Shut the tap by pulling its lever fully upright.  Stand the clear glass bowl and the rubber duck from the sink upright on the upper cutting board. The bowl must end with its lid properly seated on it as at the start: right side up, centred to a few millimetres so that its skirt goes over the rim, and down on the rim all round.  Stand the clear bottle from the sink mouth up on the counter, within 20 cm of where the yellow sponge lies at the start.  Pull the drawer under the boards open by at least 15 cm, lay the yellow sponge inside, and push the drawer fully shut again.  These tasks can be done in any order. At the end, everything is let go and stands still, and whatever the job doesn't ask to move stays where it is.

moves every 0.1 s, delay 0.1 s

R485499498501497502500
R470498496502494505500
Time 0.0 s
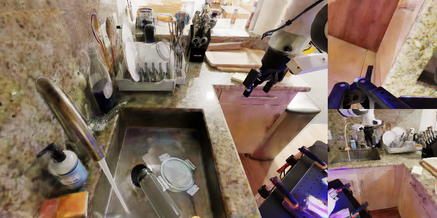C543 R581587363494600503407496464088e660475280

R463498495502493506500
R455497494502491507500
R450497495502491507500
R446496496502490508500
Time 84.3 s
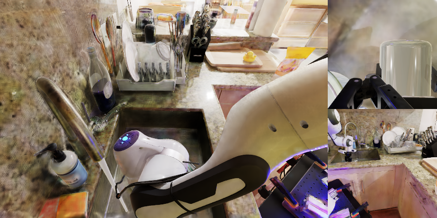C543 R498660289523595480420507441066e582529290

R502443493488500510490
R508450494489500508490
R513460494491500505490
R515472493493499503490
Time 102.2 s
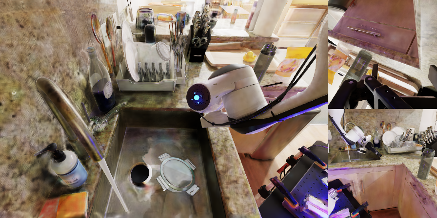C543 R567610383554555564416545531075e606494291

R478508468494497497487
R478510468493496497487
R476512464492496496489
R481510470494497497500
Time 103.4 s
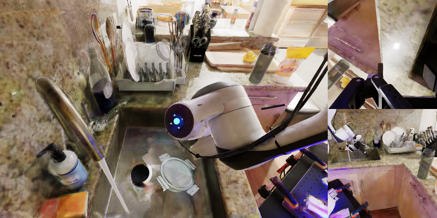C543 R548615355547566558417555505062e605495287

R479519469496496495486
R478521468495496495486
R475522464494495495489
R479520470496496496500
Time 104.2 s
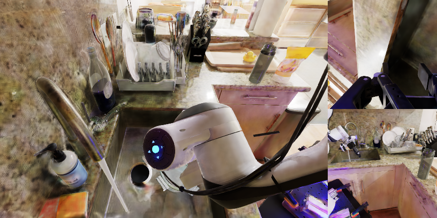C543 R534621333543572554420559485049e599500283

R478523470496496496500
R476525469495495496500
R473526465494495495500
R478524471496496496500
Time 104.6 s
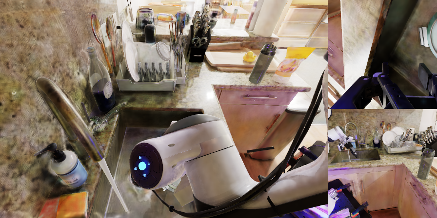C543 R528623325541575552423559477049e597503281

R476526471496496496500
R474529471496495496500
R471531467495495496500
R476529473496496496500
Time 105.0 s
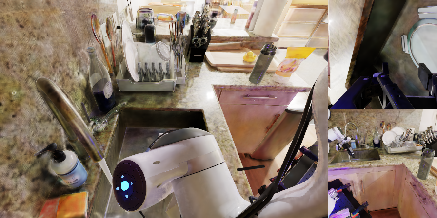C543 R519627315539578549426559466049e593508280

R474532475496496496500
R471535477495495496500
R468536478495495496500
R472535481495496497500
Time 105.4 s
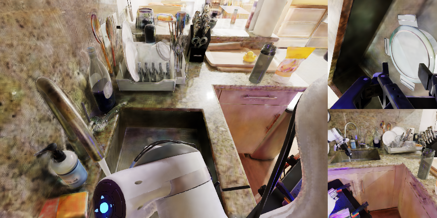C543 R511631308537580547431558457049e589515278

R475535489496497497500
R479534496497498497500
R482533501497499497500
R485531502497499498500
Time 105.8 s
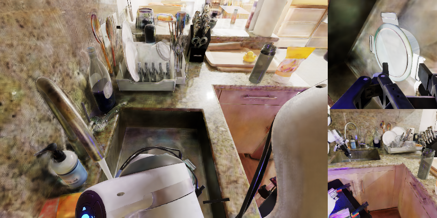C543 R504636306536581546434557451049e585522278

R488529501
R491527499499500498500
R492526498499500498500
R494525497
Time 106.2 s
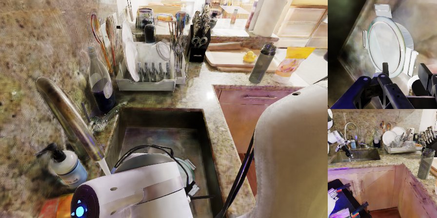C543 R500639307535582545435556448049e583527280

R494525498499500498500
R496524498
R498523498
R500521497
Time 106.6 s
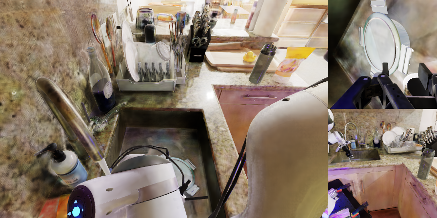C543 R498640308535583545437556446049e582530280

R502520497
R503519496
R503518496
R504518496
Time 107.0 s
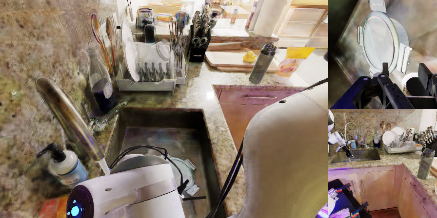C543 R498641308535583544437556446049e581531280

R503517497
R501512499
R500506500
hold
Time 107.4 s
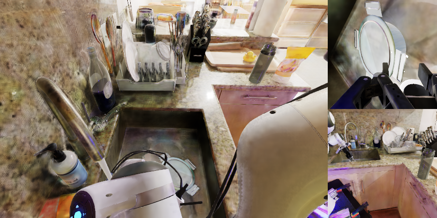C543 R499646307537582544438557446049e580534280

R499497500
R500496499
R501497499
R502499499
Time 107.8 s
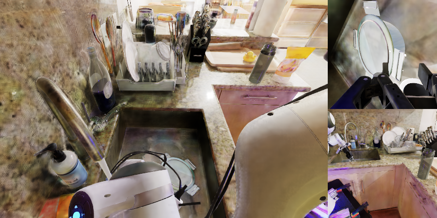C543 R498646307536582544436557448049e580535280

R502499500
R502499500
R502499500
R502499500
R502499500
R508506506502500497500
R513512511504501495500
R511512511504501495500
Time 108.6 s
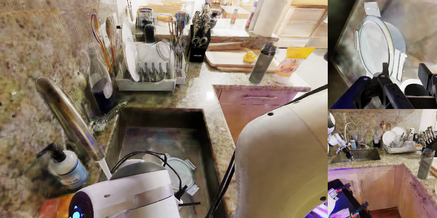C543 R500646307539581544437558449049e580536280

R509516514506500495500
R507517515507500495500
R504516516507499495500
R500514515508499496500
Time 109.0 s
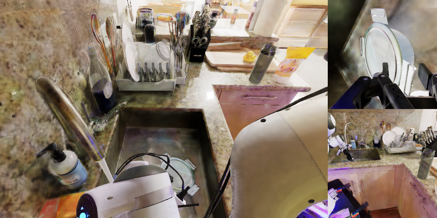C543 R505650309544578545439563451049e579538280

R498512515507498497500
R496510514507498498500
R495508513507497498500
R495507513507497498500
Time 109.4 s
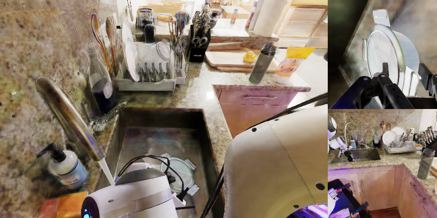C543 R507653311547575547441566453049e578542280

R496507513507497498500
R495506511507497499500
R493504510506497499500
R492502508506497500500
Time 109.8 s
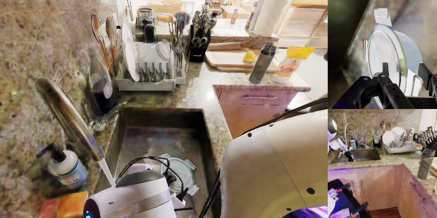C543 R508655313549572548443569455049e578545280

R491501507505497500500
R492500507505497500500
R492500507505497500500
R493501505504497500500
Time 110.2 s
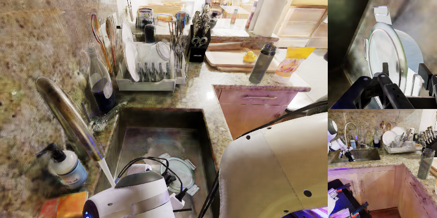C543 R507655314549571550443570456049e578547280

R495502503503497500500
R497501502
hold
hold
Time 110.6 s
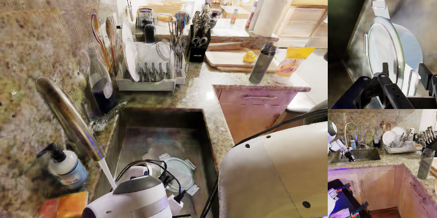C543 R506656315548570554444571457049e578549279

R501498501
hold
R502499500
R502499499
R502499499
R502499499
R502499499
R502499499
R502499499499501500460
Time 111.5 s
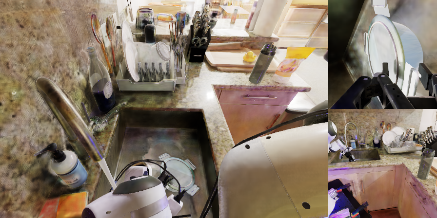C543 R506655315548570554445571457049e578549279

R502499499499501500460
R502499499499501500460
R502500499499501500464
R502504499498500500473
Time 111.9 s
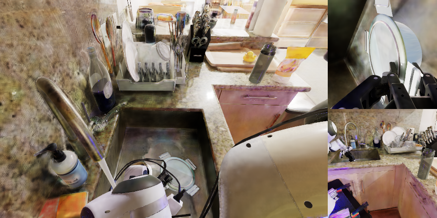C543 R506654315548569554444571457026e578549279

R503508499499500500478
R502508499499500500479
R501508499499500501479
R501508499
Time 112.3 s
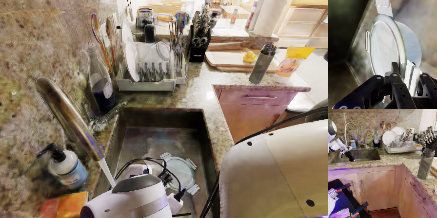C543 R506653315548569554445572457022e578548279

R501508499
R500508499
R500508499
R501504498
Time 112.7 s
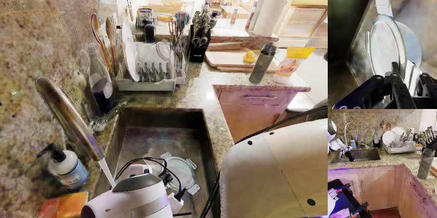C543 R506653315548569553445571457022e578547279

R501501497
R502496496
R503491495
R504484494
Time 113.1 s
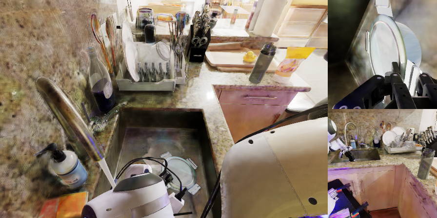C543 R507653315548570553445571456021e578546279

R504477493
R505468493500501501482
R505459493501501501482
R505453492501501502482
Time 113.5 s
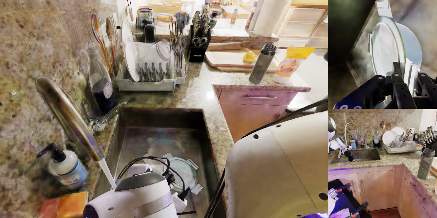C543 R509650313549570552445571455017e579541279

R506450492502501501484
R507453492502500501486
R507456493503501501487
R506465496503501500488
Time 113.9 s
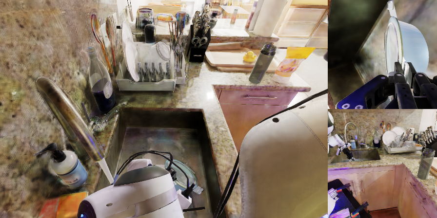C543 R510642311548571551445570454012e581534278

R504473499503501500489
R503479501504501500489
R502481502504501500490
R500481502504501501490
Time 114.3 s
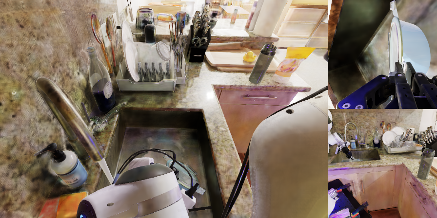C543 R512639310548571551445570454011e582529278

R498480501504501501490
R498481502504501501490
R499485502503501501490
R499491503
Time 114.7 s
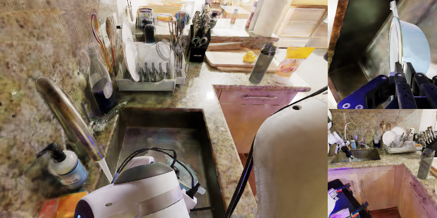C543 R511634310548571551444570456011e583528277

R500498504
R501502503
R501503502
R499503501
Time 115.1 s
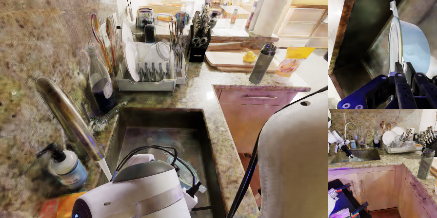C543 R511633311548571552444570457011e583527277

R498502500
R497502500
R497502500
R497502500
R497502500
R497502500
R496483493
R495465487
R496442481500499500490
R499423478
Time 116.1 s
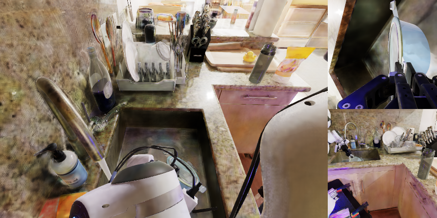C543 R510629309547571553443570457011e584524276

R504413484500498499490
R509410492499497498490
R519419513499496497490
R528429532499496497490
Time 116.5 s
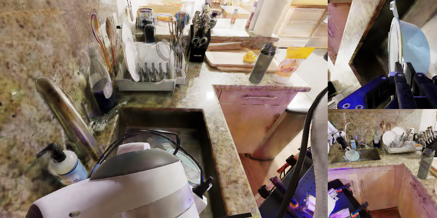C543 R509604304546570555443570457011e590515275

R533448543499496496490
R536462545498496496490
R535473542498496497490
R527483531497496498490
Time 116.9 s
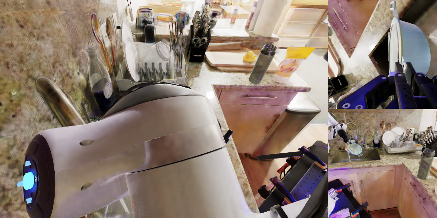C543 R516589317546568557445572458011e597504278

R525486531497496498490
R523487533497495499490
R524486538498495499490
R521488532498496499490
